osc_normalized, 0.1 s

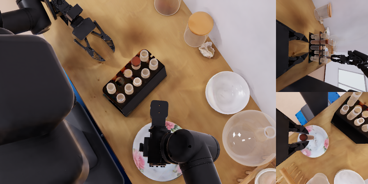R 243 -180 111, 0 0 -100, 83 -55 0, 28. L 275 192 50, 25 -93 -27, -97 -26 0, 42. Camera 162 -205 1203, 11 19 -97, 86 -51 0

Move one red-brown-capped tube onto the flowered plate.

[-0.001, 0.000, -0.006, 0.002, -0.003, 0.000, 0.11, 0.000, 0.000, 0.000, 0.000, 0.000, 0.000, 0.12]
